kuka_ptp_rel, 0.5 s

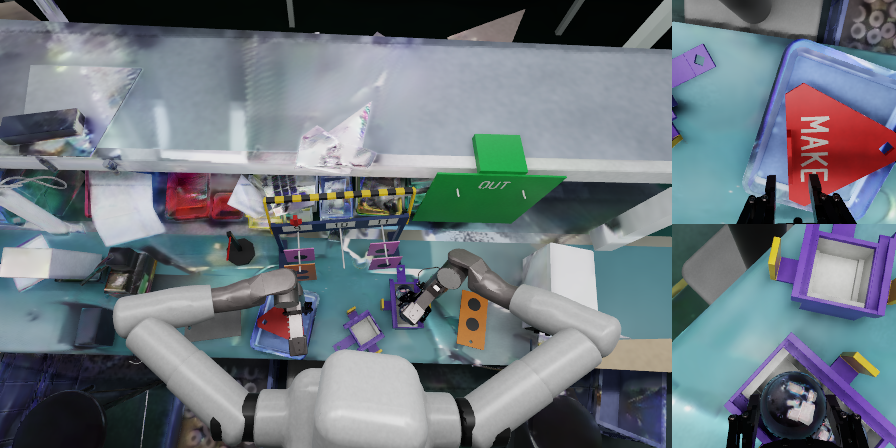R joints -73 124 41 -107 20 -13 56, 271 -197 66, -29 29 -91, 72 70 0, 61. L joints -92 54 108 -127 8 -9 -76, 253 153 105, -8 -1 -100, -16 99 0, 30. Camera 77 54 1222, 39 -1 -92, 2 -100 2

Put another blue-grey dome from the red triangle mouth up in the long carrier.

R: PTP_REL {A1 -3.30, A2 -0.50, A3 2.41, A4 0.72, A5 -1.66, A6 0.32, A7 0.03}
R: GRIP(47.6)
L: GRIP(30.4)
